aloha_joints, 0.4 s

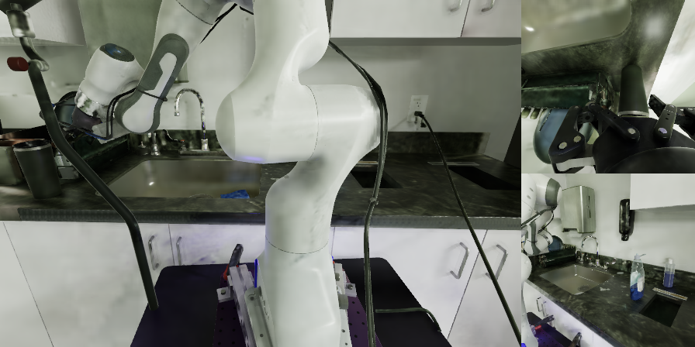R joints 9 28 40 -119 -67 181 34, 397 588 148, 27 62 -74, -94 34 -6, 88. Camera -390 86 359, 93 -6 -36, -6 -100 0
[0.155, 0.489, 0.699, -2.071, -1.174, 3.151, 0.601, 1.00]

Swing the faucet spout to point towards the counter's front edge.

[0.220, 0.543, 0.583, -1.884, -1.338, 2.809, 0.454, 1.00]
